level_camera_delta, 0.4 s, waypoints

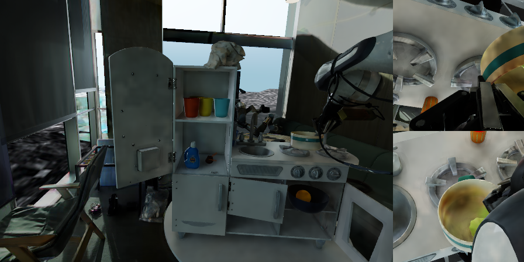R 522 212 879, -11 91 41, -97 -2 -23, 6. Camera 318, 1 23 97, 100 -3 0

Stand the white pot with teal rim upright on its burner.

R508491512466508473494
